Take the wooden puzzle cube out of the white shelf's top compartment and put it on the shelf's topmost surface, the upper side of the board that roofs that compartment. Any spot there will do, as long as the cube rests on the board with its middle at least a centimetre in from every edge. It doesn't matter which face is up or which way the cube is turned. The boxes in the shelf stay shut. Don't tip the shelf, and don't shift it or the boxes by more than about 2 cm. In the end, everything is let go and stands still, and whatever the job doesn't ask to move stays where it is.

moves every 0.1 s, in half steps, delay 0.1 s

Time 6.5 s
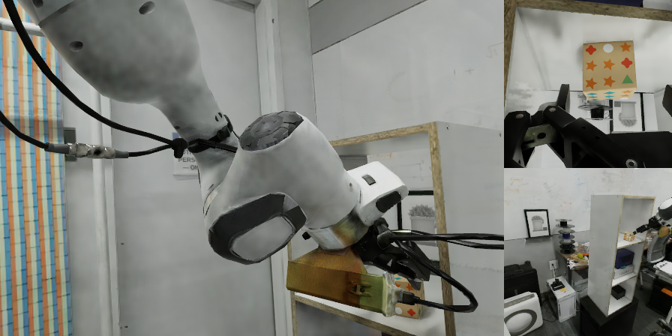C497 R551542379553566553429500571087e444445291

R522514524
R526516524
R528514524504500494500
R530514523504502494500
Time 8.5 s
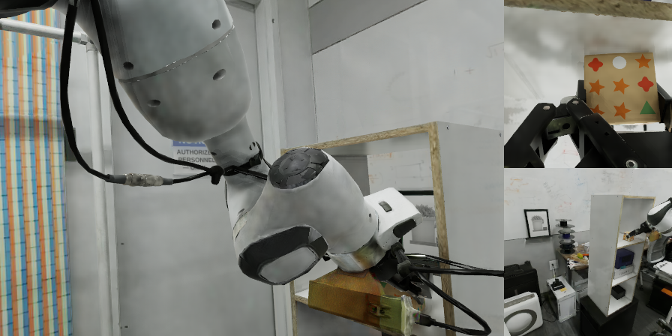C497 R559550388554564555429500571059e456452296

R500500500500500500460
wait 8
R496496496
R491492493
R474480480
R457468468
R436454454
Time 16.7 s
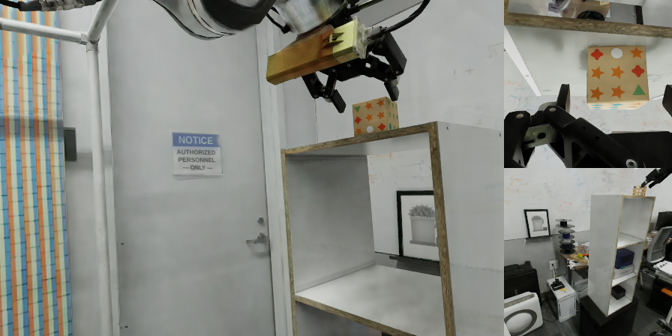C497 R549469379554565553429501571087e408432294

R461462469
R477484488
R490498499
R498504504
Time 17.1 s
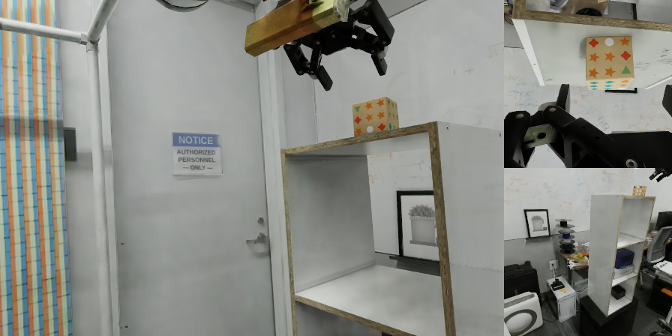C497 R543463373554564555429500570087e402434288

R502504504
R504500502
R504498500
R506498501
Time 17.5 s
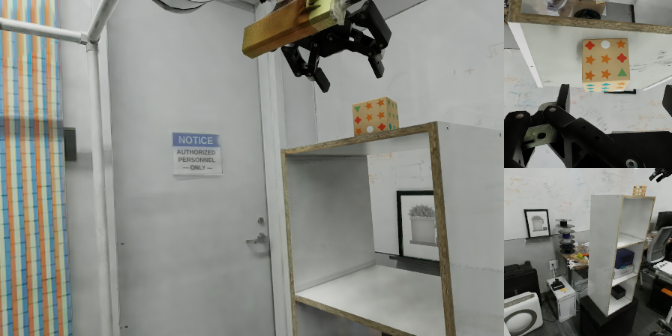C497 R542463374553565555429500570087e402434287

R506498501
R506498501
R506498501
R506496501
R504496500
R504494500
R504496500
R504496500
hold
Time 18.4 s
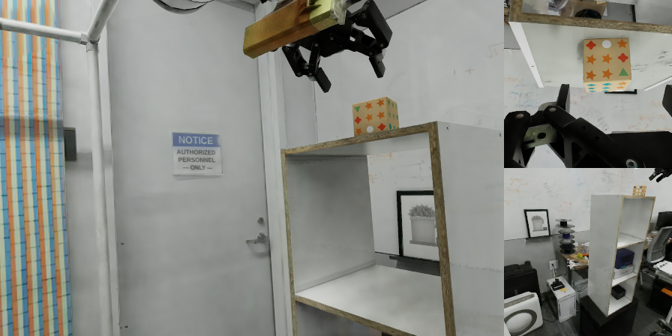C497 R542463374554565554429500570087e402434288

hold
hold
hold
hold
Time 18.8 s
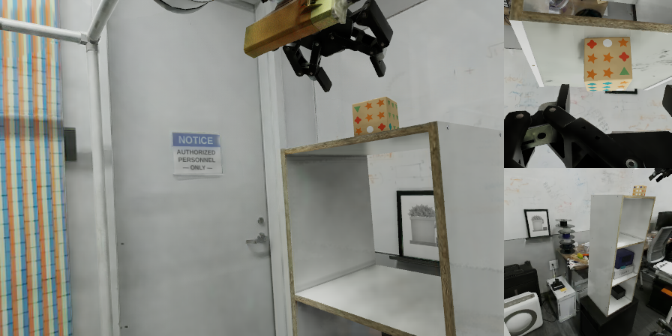C497 R543463374554565554429500570087e402434288

hold
hold
hold
hold
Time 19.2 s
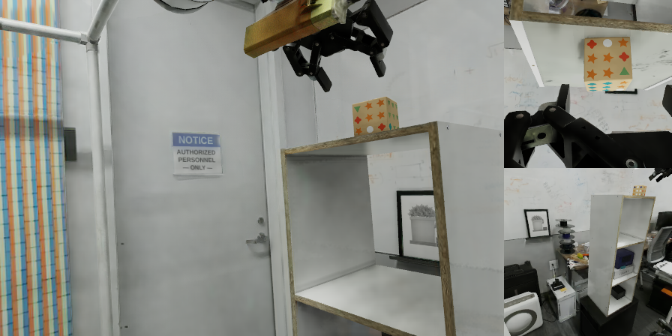C497 R543463374554565554429500570087e402434288

hold
hold
hold
hold
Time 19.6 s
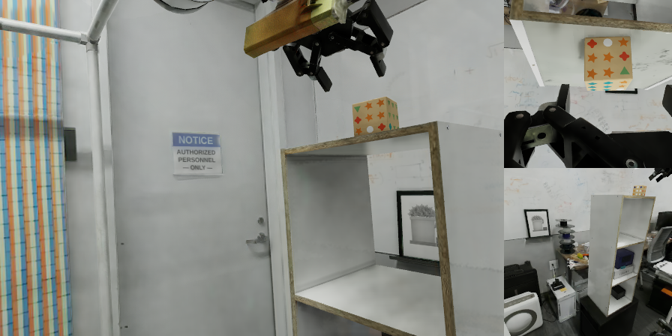C497 R543463374554565554429500570087e402434288

done
